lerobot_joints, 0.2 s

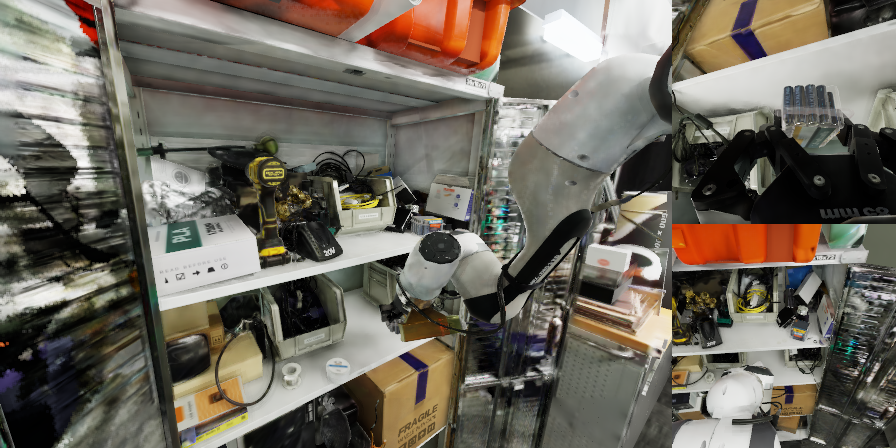R joints 2 24 -7 -120 -85 170 97, 662 -14 116, 54 -25 -80, 33 94 -7, 56. Camera 166 448 529, 86 -46 -22, -47 -88 1
{"j1.pos": 2.5, "j2.pos": 24.1, "j3.pos": -6.6, "j4.pos": -119.8, "j5.pos": -84.8, "j6.pos": 169.5, "j7.pos": 96.6, "grip.pos": 63}

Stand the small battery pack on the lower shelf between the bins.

{"j1.pos": 2.1, "j2.pos": 30.9, "j3.pos": -5.9, "j4.pos": -112.4, "j5.pos": -85.3, "j6.pos": 172.7, "j7.pos": 94.8, "grip.pos": 17}
